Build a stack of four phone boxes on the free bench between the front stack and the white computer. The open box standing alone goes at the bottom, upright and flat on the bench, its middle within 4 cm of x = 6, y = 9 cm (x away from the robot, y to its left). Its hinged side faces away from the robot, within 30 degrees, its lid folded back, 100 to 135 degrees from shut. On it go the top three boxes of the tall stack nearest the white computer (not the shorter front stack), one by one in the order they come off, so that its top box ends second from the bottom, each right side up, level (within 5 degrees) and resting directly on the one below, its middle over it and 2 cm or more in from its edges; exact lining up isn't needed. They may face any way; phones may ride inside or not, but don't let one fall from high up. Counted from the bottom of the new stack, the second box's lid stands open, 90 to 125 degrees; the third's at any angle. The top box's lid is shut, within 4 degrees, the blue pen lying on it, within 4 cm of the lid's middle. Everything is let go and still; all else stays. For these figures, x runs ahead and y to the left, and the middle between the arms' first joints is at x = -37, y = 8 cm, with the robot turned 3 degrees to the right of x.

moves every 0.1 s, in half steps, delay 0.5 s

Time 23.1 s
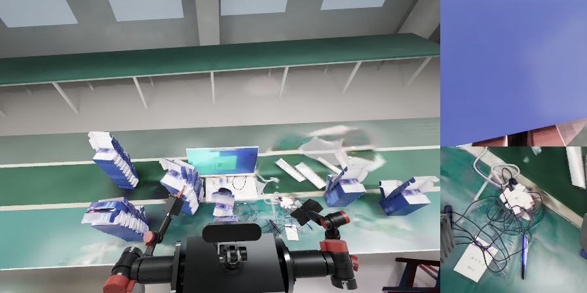C548 R608759359499581559579465549070e638758294 L442737381537474589491403476000e402763244

L489504477
L487504477
L487504477
L485506479
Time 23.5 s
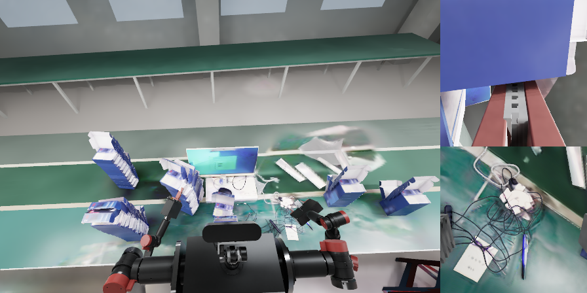C548 R608759359499581559579465549070e638758294 L440737375537474589491403476000e405762238

L483506481
L487504485e495490486
L484506495e478494493
L478508503496500502500
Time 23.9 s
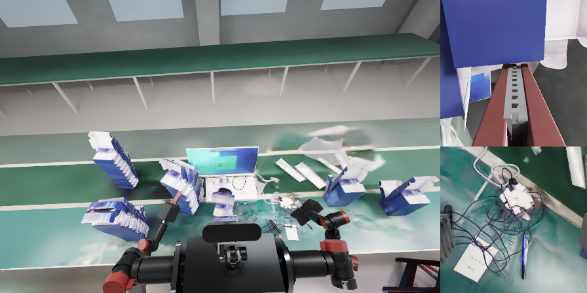C548 R608759359499581559579465549070e638758294 L438738370537474589491403476000e408760233

L482506503
L482506505498500502500e486500503
L478508509496500502500
L480508509
